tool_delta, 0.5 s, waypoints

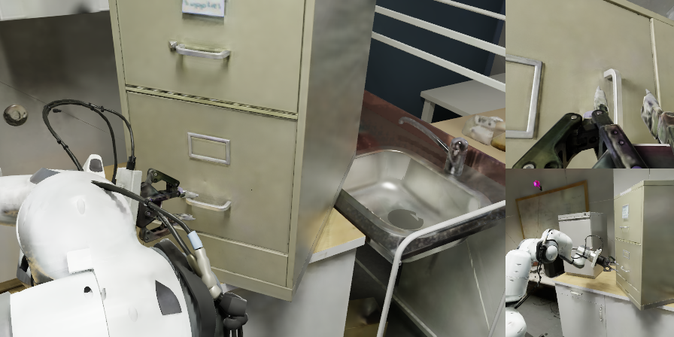R -115 566 828, 82 33 47, -13 91 -40, 39. Camera 807, 1 50 87, 100 -2 0

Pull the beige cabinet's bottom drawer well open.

R482503540498497502501
